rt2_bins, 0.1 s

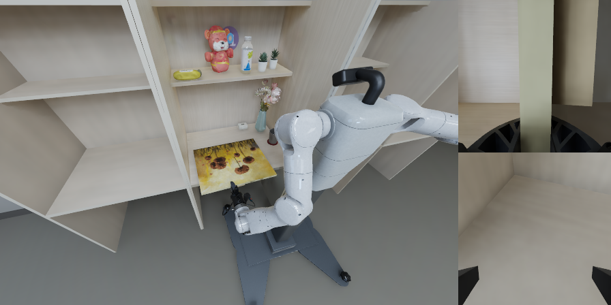R 358 -413 204, 74 31 -60, 37 -93 -1, 89. L 181 382 10, 100 4 0, 0 -1 -100, 16. Camera -359 535 821, 70 -18 -69, -25 -97 0

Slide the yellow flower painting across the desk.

0 128 128 128 128 128 128 1 128 128 128 128 128 128 132
